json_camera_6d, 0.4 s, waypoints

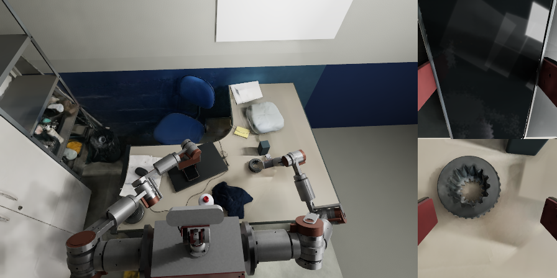R 362 157 1498, -14 14 98, 96 -22 17, 84. L -131 197 1549, -1 57 82, 90 -35 25, 78. Camera 1428, 1 -57 -82
{"right": {"position": [0.362, 0.157, 1.498], "rotation": [-0.238, -0.965, 0.108, 0.961, -0.218, 0.169], "gripper": 0.084}, "left": {"position": [-0.131, 0.197, 1.549], "rotation": [-0.429, -0.748, 0.507, 0.903, -0.349, 0.251], "gripper": 0.078}}

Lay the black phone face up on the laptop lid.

{"right": {"position": [0.362, 0.160, 1.500], "rotation": [-0.242, -0.964, 0.112, 0.960, -0.222, 0.169], "gripper": 0.084}, "left": {"position": [-0.130, 0.198, 1.552], "rotation": [-0.427, -0.749, 0.507, 0.904, -0.348, 0.247], "gripper": 0.038}}
